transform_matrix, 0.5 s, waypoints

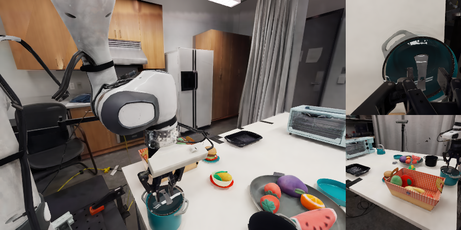R 304 -34 107, 0 0 -100, -98 19 0, 40. Camera 120 -323 440, 60 76 -26, 78 -63 -3
matrix: -0.193 -0.981 -0.003 0.304 -0.981 0.193 -0.002 -0.034 0.003 0.002 -1.000 0.107; gripper: 0.040

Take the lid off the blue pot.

matrix: -0.195 -0.981 -0.008 0.308 -0.981 0.195 0.000 -0.031 0.002 0.008 -1.000 0.107
